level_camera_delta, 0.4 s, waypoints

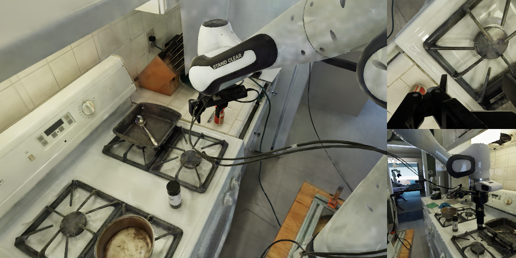R 52 601 656, -1 100 3, -92 0 -40, 72. Camera 777, 0 71 71, 100 0 0

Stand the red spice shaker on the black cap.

R530497571497496499501
